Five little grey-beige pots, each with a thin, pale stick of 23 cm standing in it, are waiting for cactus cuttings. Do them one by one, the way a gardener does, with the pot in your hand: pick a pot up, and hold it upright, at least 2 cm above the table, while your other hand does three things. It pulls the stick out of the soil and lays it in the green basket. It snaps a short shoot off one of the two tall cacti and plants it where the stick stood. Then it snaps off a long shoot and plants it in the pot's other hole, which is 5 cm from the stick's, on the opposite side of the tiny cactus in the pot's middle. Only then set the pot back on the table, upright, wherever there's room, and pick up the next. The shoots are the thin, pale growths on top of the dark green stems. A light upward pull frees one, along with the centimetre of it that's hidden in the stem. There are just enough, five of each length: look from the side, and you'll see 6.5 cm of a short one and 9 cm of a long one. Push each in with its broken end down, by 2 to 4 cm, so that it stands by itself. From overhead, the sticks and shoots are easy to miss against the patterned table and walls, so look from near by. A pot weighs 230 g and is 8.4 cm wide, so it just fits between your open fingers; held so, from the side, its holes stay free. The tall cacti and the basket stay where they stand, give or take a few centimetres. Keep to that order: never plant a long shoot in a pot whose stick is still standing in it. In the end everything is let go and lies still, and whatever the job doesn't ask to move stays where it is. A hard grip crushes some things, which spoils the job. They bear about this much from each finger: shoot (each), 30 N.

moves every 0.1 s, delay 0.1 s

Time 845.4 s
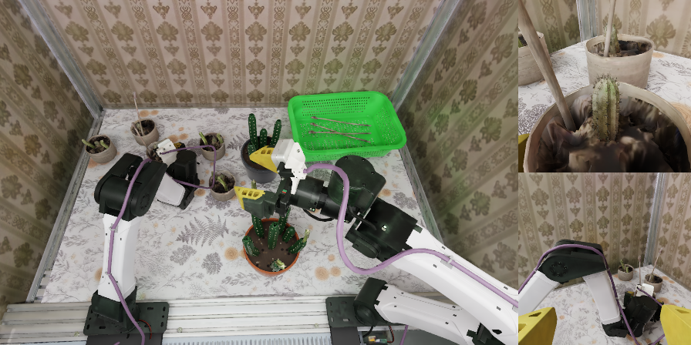C557 R495610322407504537537499593069 L419699396433518572573501568092

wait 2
L501500501501501500491
L501500501501500500491
L501499500501500500482
L501498501501500500482
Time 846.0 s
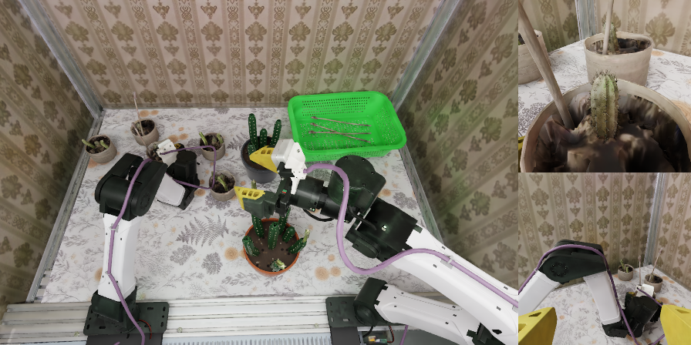C557 R495610322407504537537499593069 L419699396433518572573501568084

L501497501501500500483
L501497501501500500491
L501497501501500500491
R501501503 L501484501502500500491
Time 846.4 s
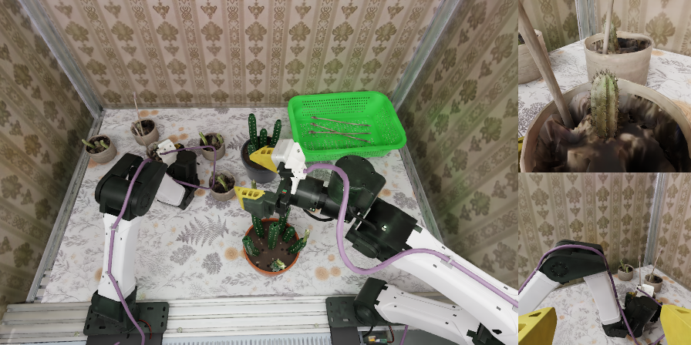C557 R495610322407504537537499593069 L419699396433518572573502568083

R501502506500498500500 L501471501
R501502505 L503458499502502499490
R500501503 L505446496502504499490
R499498499 L512441486504512499490
